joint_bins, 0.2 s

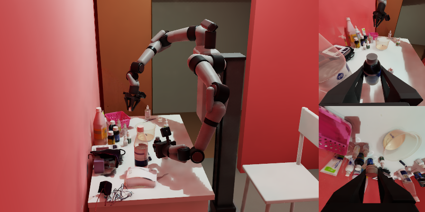R joints -74 41 -86 -97 -103 -42 1, 420 -69 159, 21 29 -93, -78 62 2, 27. L joints -8 79 -58 -80 63 -64 -60, 294 294 99, 42 -89 -16, -91 -42 -1, 38. Camera 425 1803 857, -9 -94 -34, -100 9 0

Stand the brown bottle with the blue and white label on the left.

134 129 134 143 133 128 126 45 139 111 137 148 127 125 127 61
